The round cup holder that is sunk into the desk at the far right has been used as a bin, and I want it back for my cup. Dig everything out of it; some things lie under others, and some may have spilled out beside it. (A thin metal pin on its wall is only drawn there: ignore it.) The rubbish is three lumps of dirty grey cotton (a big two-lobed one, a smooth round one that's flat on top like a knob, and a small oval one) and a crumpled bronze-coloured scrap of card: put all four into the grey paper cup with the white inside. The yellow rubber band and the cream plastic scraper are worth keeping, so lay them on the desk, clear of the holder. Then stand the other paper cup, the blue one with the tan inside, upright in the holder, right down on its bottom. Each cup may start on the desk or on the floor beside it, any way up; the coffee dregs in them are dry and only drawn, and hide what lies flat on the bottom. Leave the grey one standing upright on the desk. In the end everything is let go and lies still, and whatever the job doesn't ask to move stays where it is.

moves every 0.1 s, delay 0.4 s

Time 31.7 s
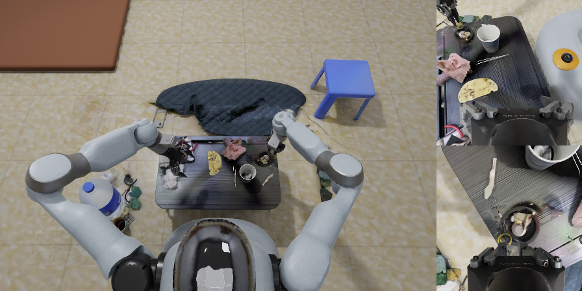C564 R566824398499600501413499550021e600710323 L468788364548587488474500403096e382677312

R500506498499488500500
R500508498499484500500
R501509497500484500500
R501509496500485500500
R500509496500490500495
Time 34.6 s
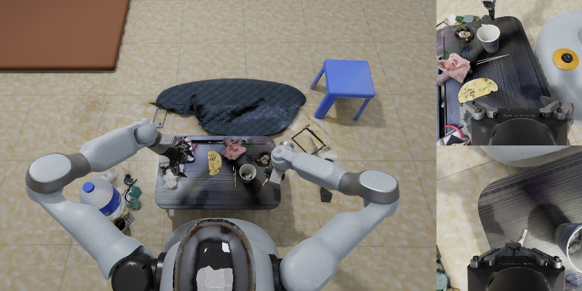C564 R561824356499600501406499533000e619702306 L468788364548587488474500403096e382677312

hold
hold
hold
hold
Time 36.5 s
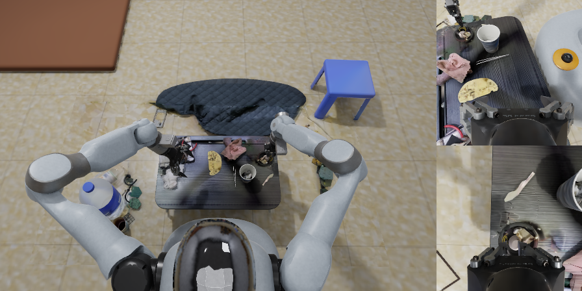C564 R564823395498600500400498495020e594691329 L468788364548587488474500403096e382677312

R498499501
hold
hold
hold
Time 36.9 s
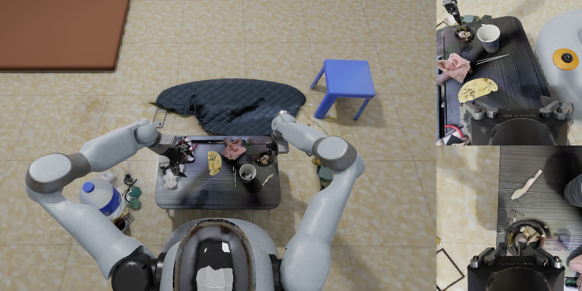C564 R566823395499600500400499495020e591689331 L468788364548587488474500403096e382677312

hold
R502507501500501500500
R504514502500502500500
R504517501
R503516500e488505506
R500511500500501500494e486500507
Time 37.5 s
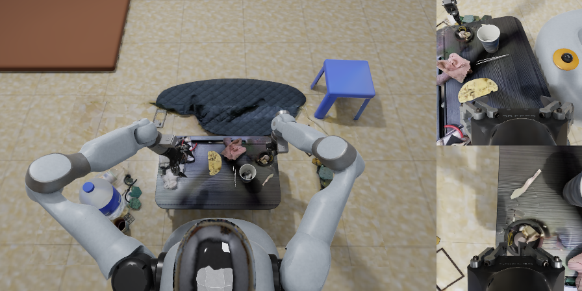C564 R565823396499600500400499496020e590690331 L468788364548587488474500403096e382677312

R501508499500500499494
R500504501500500499492
R498504500500500499495
R498506499
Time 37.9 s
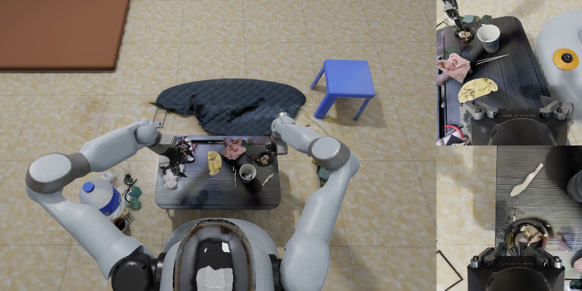C564 R566829395498600500400498497019e588692333 L468788364548587488474500403096e382677312

R500507499e488499505
R501505499500500500490e489497505
R504501500500500499490
R502499501500500500495
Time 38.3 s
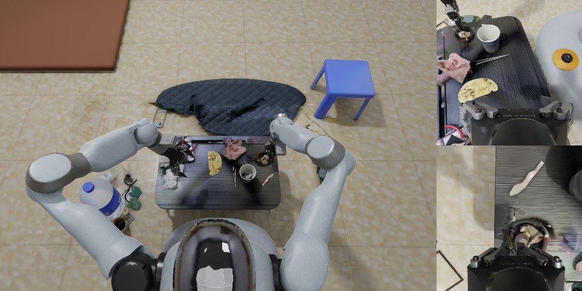C564 R565831396499600500400499497011e585692334 L468788364548587488474500403096e382677312

hold
hold
hold
R501492500
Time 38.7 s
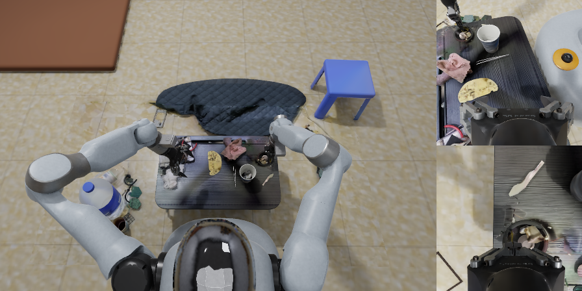C564 R565832396499600500400499498002e583692335 L468788364548587488474500403096e382677312

R501483500
R501475500
R501472499
R498480485500501506500e514475490
R496488472500501512499e526478484
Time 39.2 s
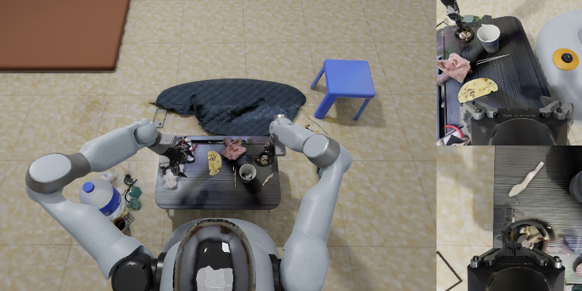C564 R565829396499600500400499497002e584689334 L468788364548587488474500403096e382677312

R499496454499501516499
R495499446499501519499
R492501441499501521499
R491502442499501522499
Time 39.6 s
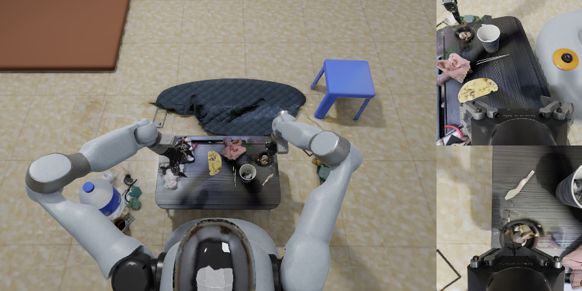C564 R563821391491600500400491497002e591682330 L468788364548587488474500403096e382677312

R492502445499501521499
R493502446499502519499
R494502457499502515499
R496502468499501511499
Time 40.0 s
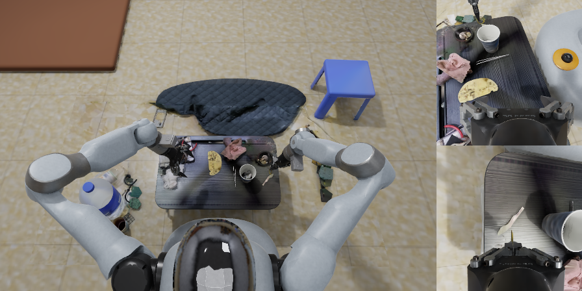C564 R561821370463593500407463497002e608681317 L468788364548587488474500403096e382677312

R498501485500500506499e504501495
R500502493e499498501
R500501499
hold
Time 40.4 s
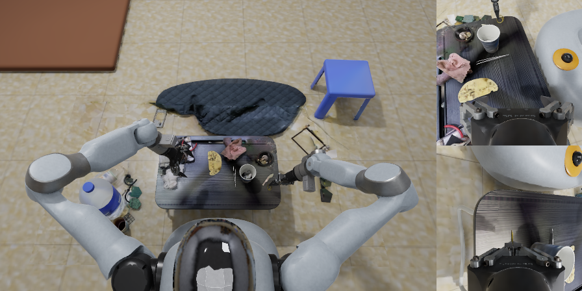C564 R558822353443582500418443499002e619684306 L468788364548587488474500403096e382677312

hold
hold
hold
R500507500
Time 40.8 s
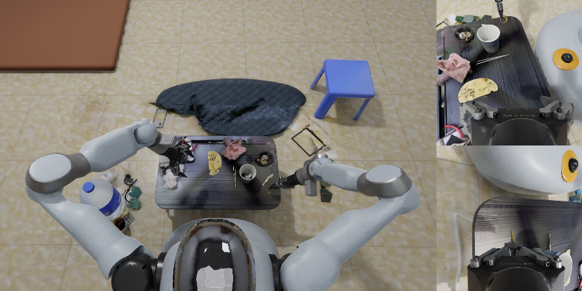C564 R558822352442581500419442499002e619685306 L468788364548587488474500403096e382677312

R500515500
R501518498
R500516498
R500509499500500500514
R500503499500500500512
R500500500500500500510
hold
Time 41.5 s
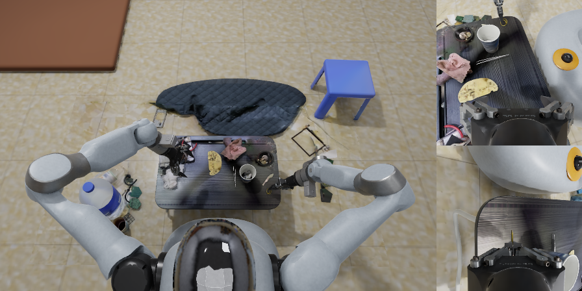C564 R558828352442581500419442499002e618687308 L468788364548587488474500403096e382677312

hold
hold
hold
R506494500
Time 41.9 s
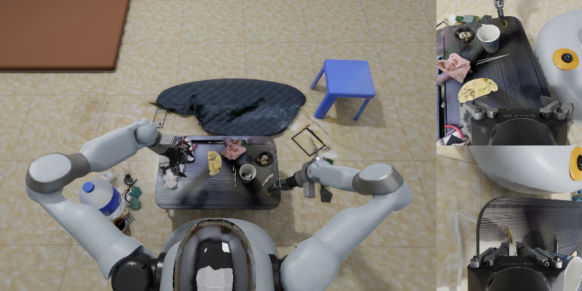C564 R558828352442581500419442499013e618688308 L468788364548587488474500403096e382677312

R511487500
R513483507500499498500e499483499
R511484512501497495500e493480506
R501491530503492489508
R492499544503488485508
R484501554504485483512
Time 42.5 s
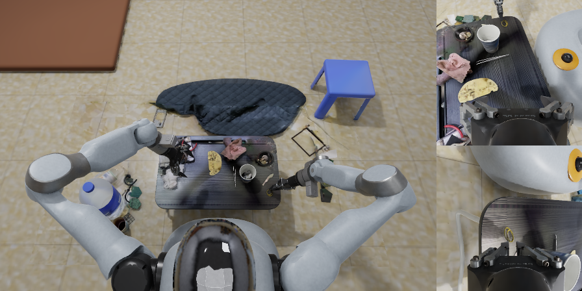C564 R562825352442582499418442499013e617685309 L468788364548587488474500403096e382677312

R486503556504485482507
R487504552503486482509
R487504551504486482506e436500538
R490503540503489487507e444500529
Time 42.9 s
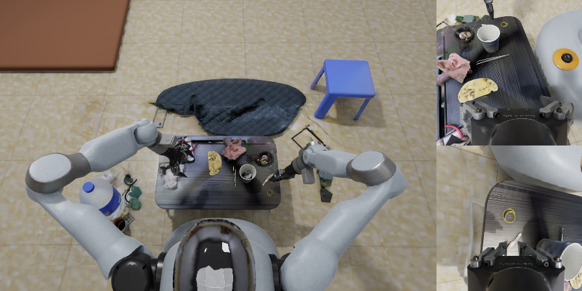C564 R561823367460592496410460484022e605681319 L468788364548587488474500403096e382677312

R495503528502492490500
R503503513501497494500
R500502504
R502501499
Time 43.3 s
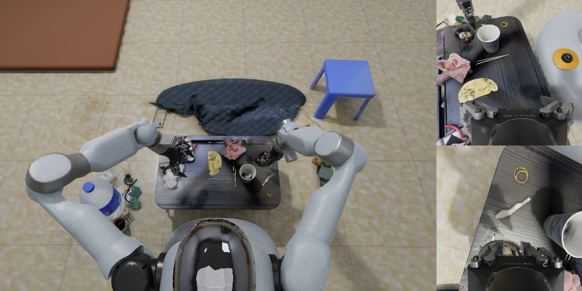C564 R554824387482598495408482465032e586680332 L468788364548587488474500403096e382677312

R501501499
hold
hold
R500502500501499497500
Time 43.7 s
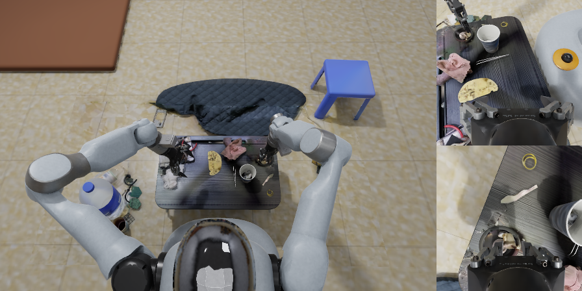C564 R555824390488599495408487463034e578681336 L468788364548587488474500403096e382677312

R500503501502498495500
R497503503503497492500
R498504506505497489500e475494507
R495504505505496490500e474495507
R498504502503496490500
R500506501502498494500
R497508501
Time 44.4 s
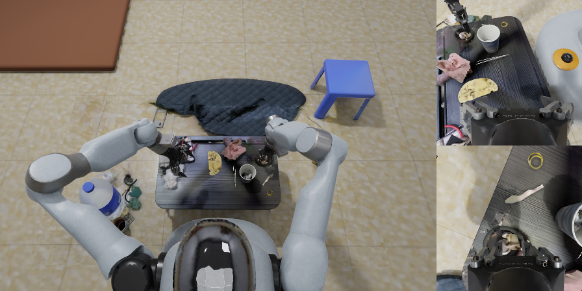C564 R555826392499600500408499460034e573680337 L468788364548587488474500403096e382677312

R500509499
R500507500
R500504501500500500467
R499502501500500500467e504504500
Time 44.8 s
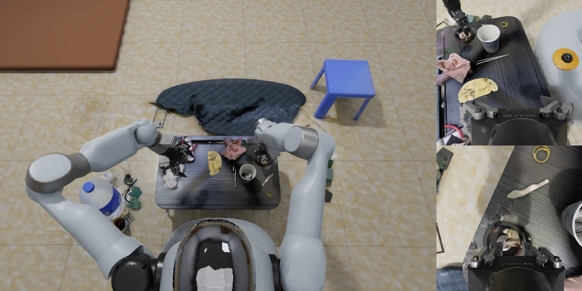C564 R555828392508600504410509457034e567680339 L468788364548587488474500403096e382677312

R499501500500500500477e505503499
hold
hold
hold
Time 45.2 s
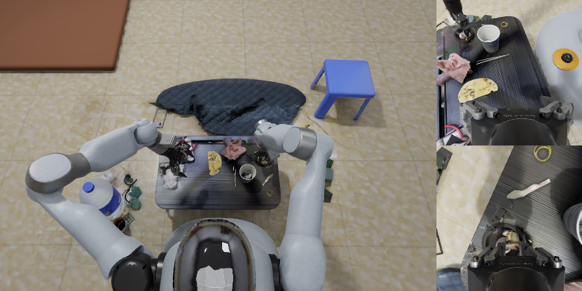C564 R555830392509600503410509457004e567682339 L468788364548587488474500403096e382677312

hold
hold
hold
hold
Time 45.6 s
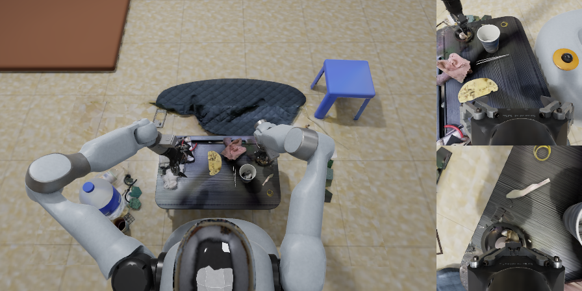C564 R555830393508600504410509457000e568682339 L468788364548587488474500403096e382677312

hold
R500498500500504501514
R500497500500509501506
R501494501500516502506
R500491503500521502500
R503490506501524502508
R502491507501525503508e517502495
R505493508501525503518e520505495
R505495509501526503514
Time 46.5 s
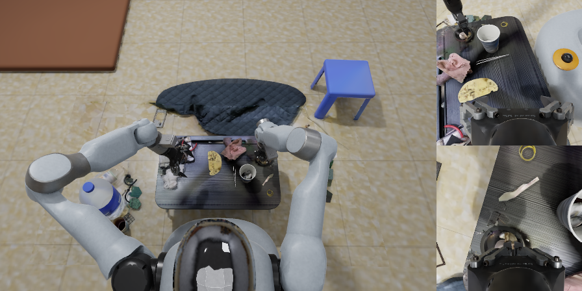C564 R555828391506600501403506478005e571682338 L468788364548587488474500403096e382677312

R505497509501524503521
R507498509501523503514
R507498507501518502514e514508496
R505499506500513501508e512508496
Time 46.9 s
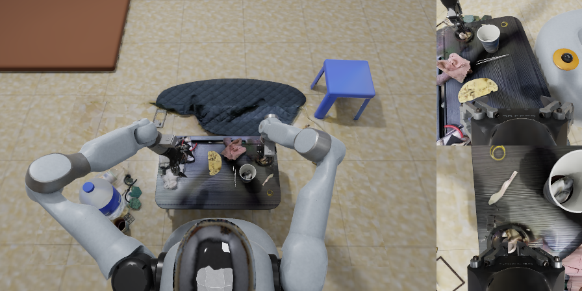C564 R556826393502600500401502515023e576683337 L468788364548587488474500403096e382677312

R499499503500507501505
R499500503
hold
hold
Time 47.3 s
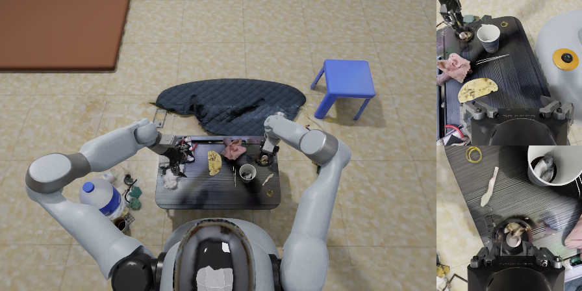C564 R559825395499600500408500540041e580685336 L468788364548587488474500403096e382677312

hold
R499506501
R498514501
R497518499
R498517499
R499516501
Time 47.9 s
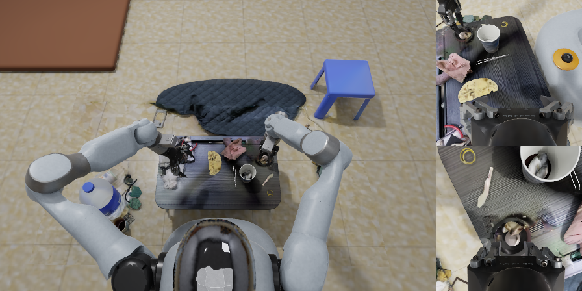C564 R559826396500600500409499542042e580687336 L468788364548587488474500403096e382677312

R500516501e502517500
R499510500500499500460e503512499
R498504499500500501460
R500499501500500501470
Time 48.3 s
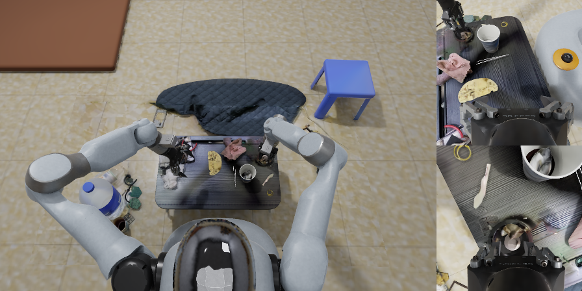C564 R558832396499600500409499542042e579691336 L468788364548587488474500403096e382677312

R501499501500500500482
R501499501500500500482
R500500501500500500482
R502498506
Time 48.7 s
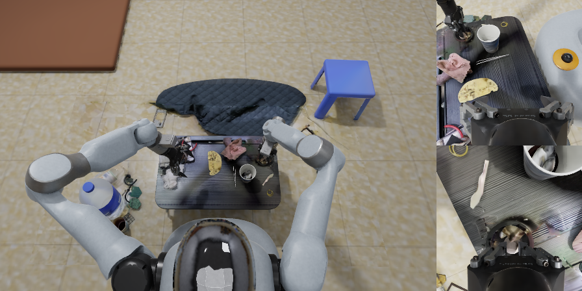C564 R558835395499600500409499541020e580695336 L468788364548587488474500403096e382677312

R504497510500501500490
R503489508501503500490
R501481504500503500490
R499472501500503500490
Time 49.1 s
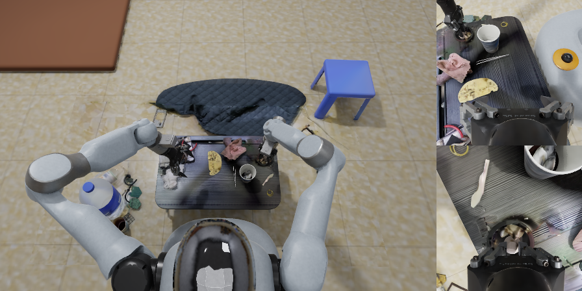C564 R559834396499600500409499541020e580694336 L468788364548587488474500403096e382677312

R497467500501504500490e516480493
R489464490500504500490e519475490
R480462482500505501490
R472461475500505501490
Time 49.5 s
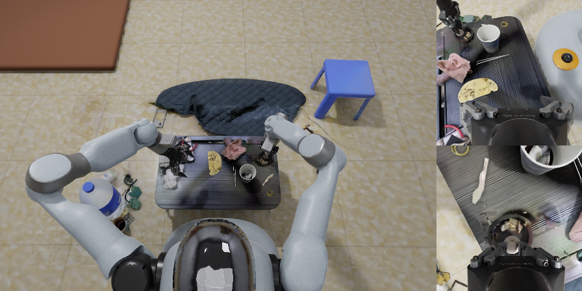C564 R560828398499600500411500545020e582691335 L468788364548587488474500403096e382677312

R472460471500506501490
R468468466500506501490
R465475463500506501490e512484489
R463487459500505501490e509494493
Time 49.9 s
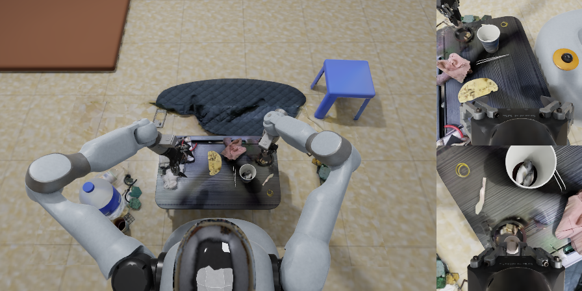C564 R554814391500600500415500553020e587681332 L468788364548587488474500403096e382677312

R462495460500504501490
R471500467499502501490
R478502476499502501490
R489501488
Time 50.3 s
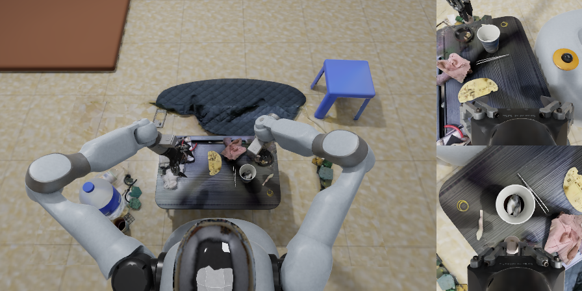C564 R542804378500600501421499561020e591673329 L468788364548587488474500403096e382677312

R495501495
hold
hold
hold
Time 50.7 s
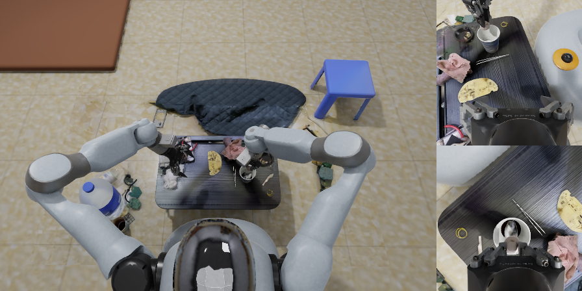C564 R533805368499600500423499564020e591673328 L468788364548587488474500403096e382677312

R499510499
R500519498
R502528497
R502532498
R501531498
R502527498
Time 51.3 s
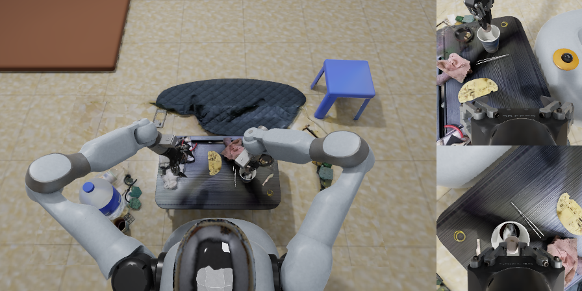C564 R532808368498600501423498564020e590675329 L468788364548587488474500403096e382677312

R502516499500500499517e501515502
R502506499500500499517e503509500
R499500499500500500514
hold
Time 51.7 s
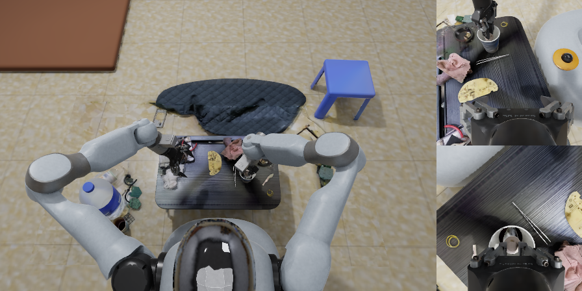C564 R532819368498600500423498564020e588681332 L468788364548587488474500403096e382677312

hold
hold
hold
R500490501500497502500
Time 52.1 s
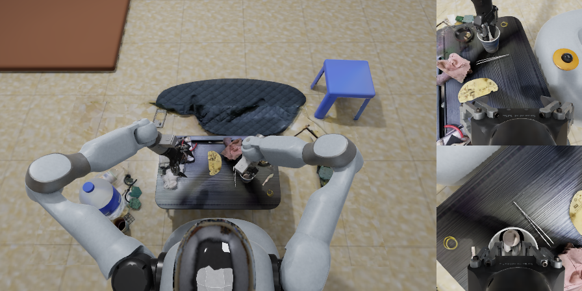C564 R533821367499600501423499564035e588684332 L468788364548587488474500403096e382677312

R500481501501493505500
R501464503503488508500
R501453503504484511500
R515462516505481513500e540489469
R529476527505480513500e538504471
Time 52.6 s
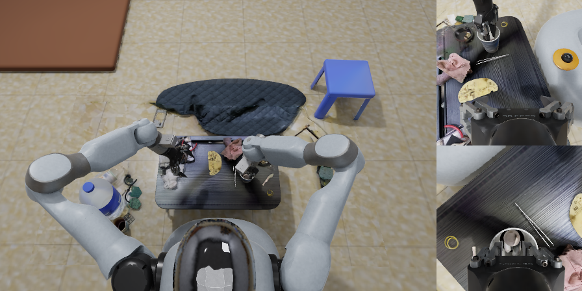C564 R533818367496600501420497560035e592681329 L468788364548587488474500403096e382677312

R536498531504481514496
R534513532504481514500
R536529528503483512494
R535537528503485511500
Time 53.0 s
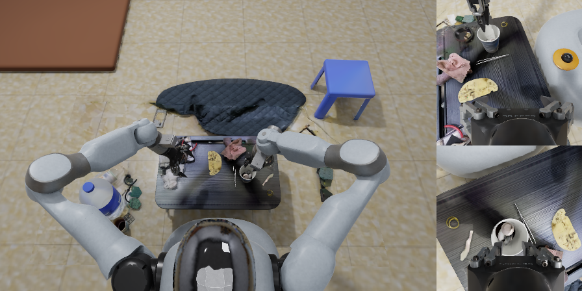C564 R537804372478598502408479534035e603678321 L468788364548587488474500403096e382677312

R531542525502487510495
R535544523502485507500e444520542
R535539519502486505500e454533532
R531534515501488504500e464542522
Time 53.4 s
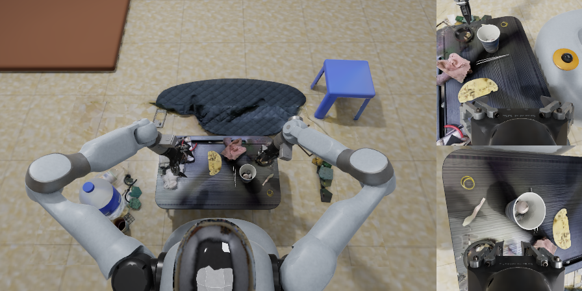C564 R548811385458591500409458507029e605686320 L468788364548587488474500403096e382677312

R519521508500494501500
R509510503
hold
hold
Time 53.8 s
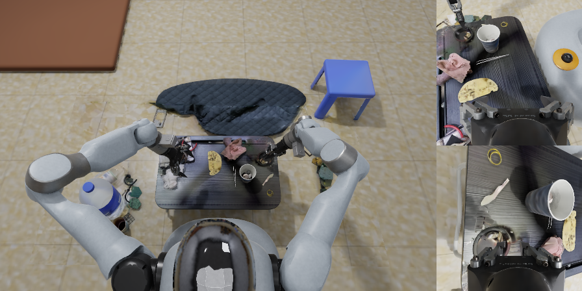C564 R556823392448585494415448490027e593693330 L468788364548587488474500403096e382677312

hold
hold
hold
hold
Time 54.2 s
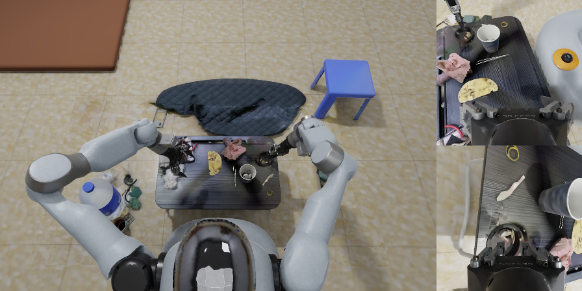C564 R558826393449586494415449489027e589699332 L468788364548587488474500403096e382677312

hold
R497504499500500500490
R493508499500500500490
R491512499501500500491
R490512500e487504506
R491512498e485505507
R495514497
R499509499499500499485
R499504500500500500485
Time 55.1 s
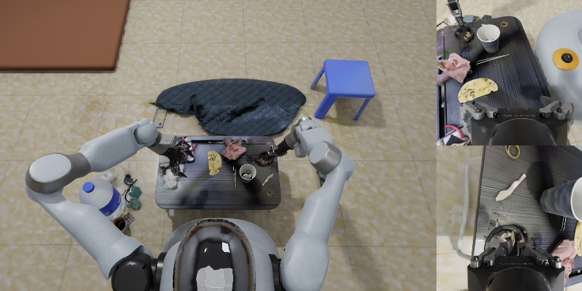C564 R555829393449586495415448489016e587701333 L468788364548587488474500403096e382677312

R500500501500500500492
R502501501
R502501501
R502501500
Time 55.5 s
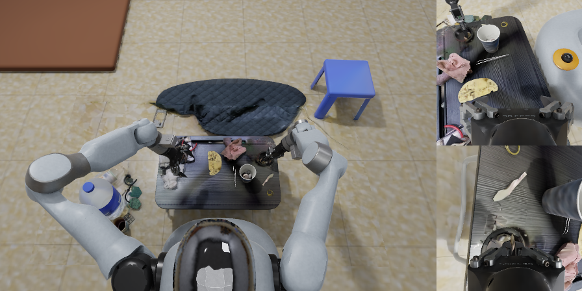C564 R553833392449586493415449489004e584703334 L468788364548587488474500403096e382677312

R506494501
R510487501
R513477502500503498498
R515471503500506496498
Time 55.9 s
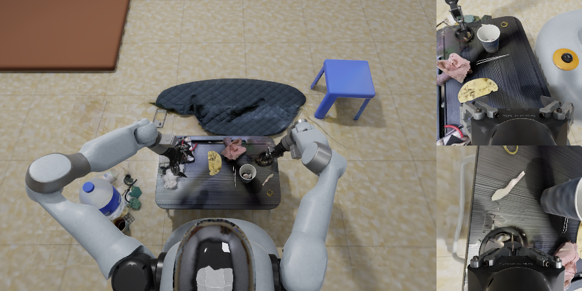C564 R553833392449586493415449489004e584702334 L468788364548587488474500403096e382677312

R501464500499509493500e499447499
R495460496498512491500e492438499
R486455487497514487500
R479453480497516486500
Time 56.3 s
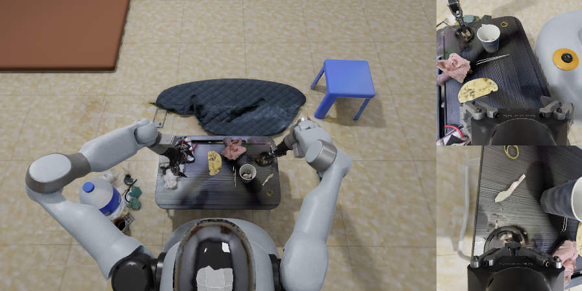C564 R558827393452588495413452492001e585693333 L468788364548587488474500403096e382677312

R467456471496517485500
R465462469496518483500
R462477463495518483500e470461492
R461489462496517484500e479480496
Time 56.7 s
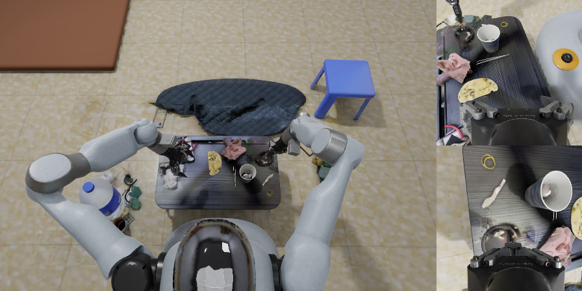C564 R554811389468595501406468515001e581670332 L468788364548587488474500403096e382677312

R463498468497513490500
R469502476498507494500
R486502489499503497500e502506502
R494500495e511506501
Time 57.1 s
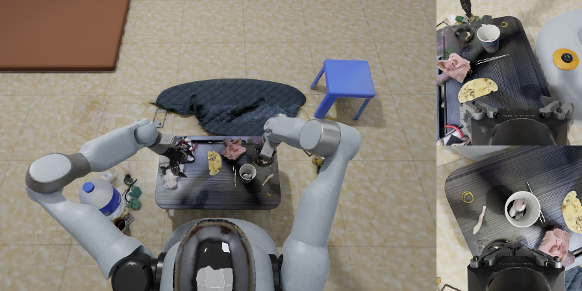C564 R542802376494600502410493544001e569653329 L468788364548587488474500403096e382677312

R497500499
R498500500
hold
hold
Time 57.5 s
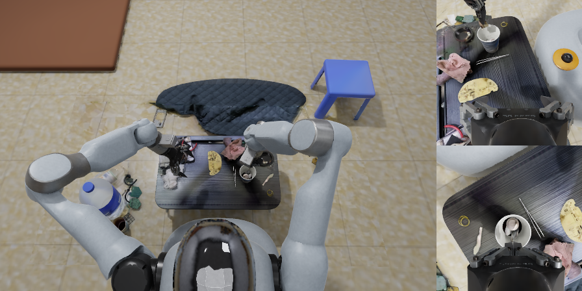C564 R535802370500600500413499549001e565652330 L468788364548587488474500403096e382677312

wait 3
R493504500
R487508501
R487515500e510523509
R491521500e517529509
R493525498
R496525497
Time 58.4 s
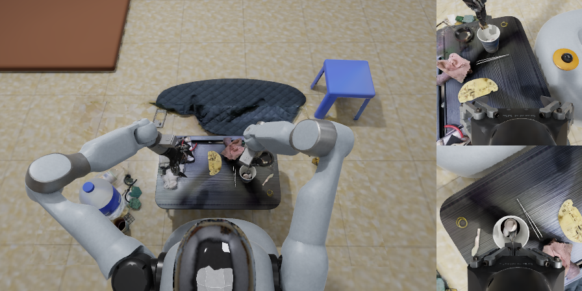C564 R532803370499600501413499549001e568655331 L468788364548587488474500403096e382677312

R499523499e510526506
R500521499e513527505
R498512498499501501514
R498504499499501500514
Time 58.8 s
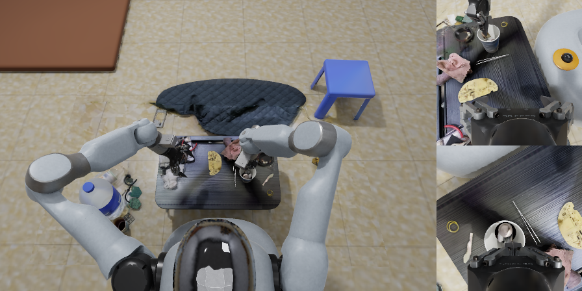C564 R530812371499600501413499549001e571664334 L468788364548587488474500403096e382677312

R499500501500500500511
hold
hold
hold
